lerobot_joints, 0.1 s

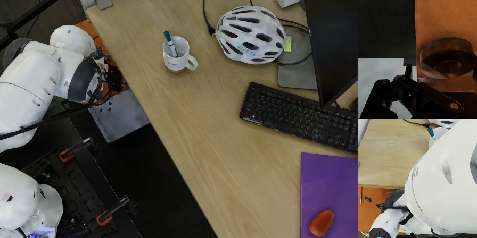R joints 38 95 12 -68 -109 143 142, 455 414 -203, 58 -7 -81, 11 99 -1, 88. Camera 235 -329 1167, 21 30 -93, 82 -57 0
{"j1.pos": 37.7, "j2.pos": 94.7, "j3.pos": 11.8, "j4.pos": -68.0, "j5.pos": -109.2, "j6.pos": 143.5, "j7.pos": 142.3, "grip.pos": 100}

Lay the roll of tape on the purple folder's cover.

{"j1.pos": 38.4, "j2.pos": 95.9, "j3.pos": 11.5, "j4.pos": -66.2, "j5.pos": -108.6, "j6.pos": 143.7, "j7.pos": 141.9, "grip.pos": 100}
